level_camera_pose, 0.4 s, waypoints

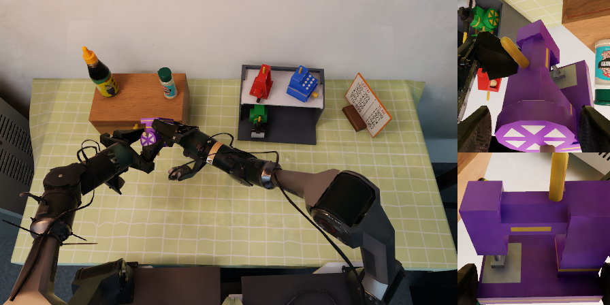R -161 653 360, -85 0 52, -27 -86 -43, 76. L -192 635 316, 51 49 71, -83 7 55, 53. Camera 861, -1 91 40, 100 1 0
R460663340415500552473414457076 L452659329551549571417507555053

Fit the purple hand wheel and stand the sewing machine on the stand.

R460663340415500552473414457035 L449656325552549571417507556054
